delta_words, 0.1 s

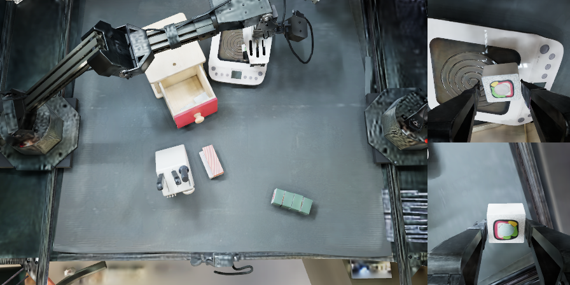R 233 846 633, -12 96 25, 34 -20 92, 36. L 84 886 480, 0 99 11, 4 11 -99, 39. Camera 964, -1 97 25, 100 1 0

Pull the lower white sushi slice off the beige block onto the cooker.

R right 0 tipaway 0 close 6 L right 2 up 9 away 3 tipright 1 close 6
